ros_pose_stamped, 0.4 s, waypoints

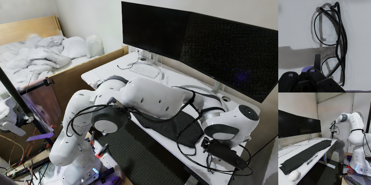R 457 -504 57, 1 3 -100, -21 98 3, 71. Camera -37 -471 773, 53 53 -66, 70 -71 0
pose: {position: {x: 0.4567, y: -0.5043, z: 0.0571}, orientation: {x: -0.107, y: 0.994, z: 0.017, w: 0.005}}
gripper: {position: 0.0708}

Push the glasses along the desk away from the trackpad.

pose: {position: {x: 0.4644, y: -0.5109, z: -0.0020}, orientation: {x: -0.120, y: 0.993, z: 0.000, w: 0.000}}
gripper: {position: 0.0710}
